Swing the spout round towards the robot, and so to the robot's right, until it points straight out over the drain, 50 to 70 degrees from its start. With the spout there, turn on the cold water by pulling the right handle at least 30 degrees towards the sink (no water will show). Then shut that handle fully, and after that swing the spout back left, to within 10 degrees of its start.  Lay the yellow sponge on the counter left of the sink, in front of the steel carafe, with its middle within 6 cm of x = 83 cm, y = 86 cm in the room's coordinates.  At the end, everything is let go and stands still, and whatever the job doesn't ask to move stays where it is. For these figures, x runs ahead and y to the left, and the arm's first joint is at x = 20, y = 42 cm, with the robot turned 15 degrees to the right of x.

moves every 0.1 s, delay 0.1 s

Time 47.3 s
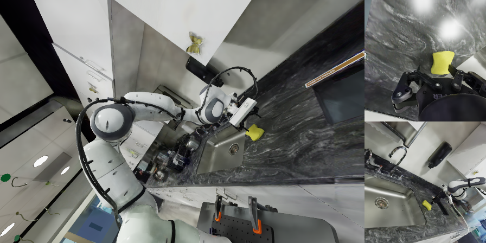C507 R521604412502599515400501509088e447464353

R477487497499497501500
R478487497499497501500
R479487497499497501500
R479488497499497500500
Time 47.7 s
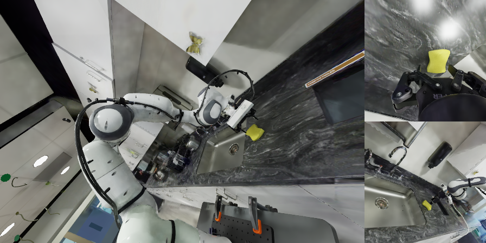C507 R518604414501599515400500507088e446463353

R479488497499497500500
R481488496499497500500
R484488494
R487488493
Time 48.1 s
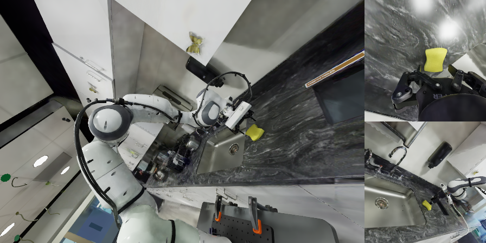C507 R515604415500599515400500505088e445463354

R489489492
R489489492
R489489492
R491490493
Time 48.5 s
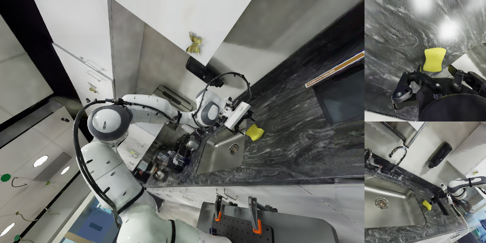C507 R514603415500599515400500505088e444462353

R493492494
R497495495
R499499497
hold
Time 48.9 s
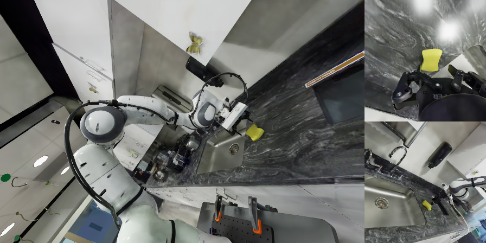C507 R512600414501599514400500503088e442460352

R501502501
R501502502
R501502502
R501502502
R502502502
R502502502
R502502502
R502502502
R502502502
R502502502
